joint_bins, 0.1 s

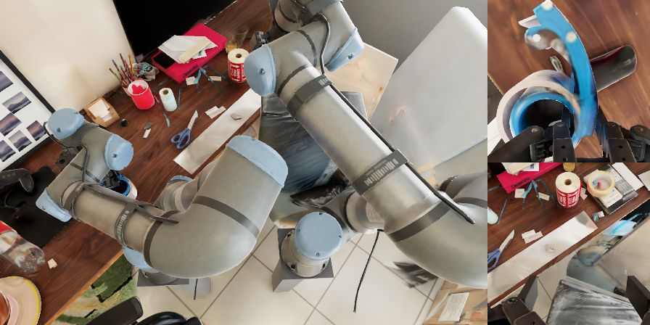R joints -58 -68 -105 -71 81 16, 459 -139 426, 46 10 -88, 22 -97 1, 88. L joints -29 -58 -143 -69 90 -47, 234 371 128, 0 0 -100, 96 29 0, 27. Camera -191 -34 971, 49 -1 -87, -4 -100 -1

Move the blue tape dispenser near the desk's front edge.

128 128 128 128 128 128 255 121 129 121 134 128 102 0
